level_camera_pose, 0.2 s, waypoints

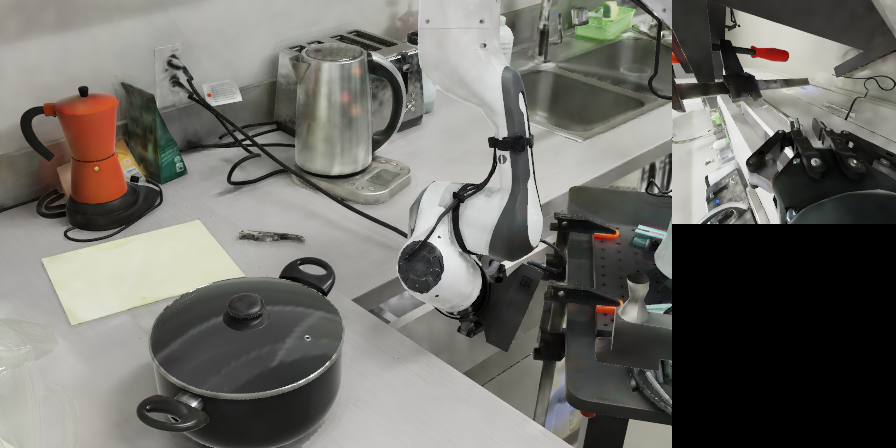R 269 818 1151, 47 63 62, -44 77 -46, 29. Camera 751, 0 50 87, 100 0 0
R567705538547563562456577454029

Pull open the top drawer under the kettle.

R559693532539574554454567442028
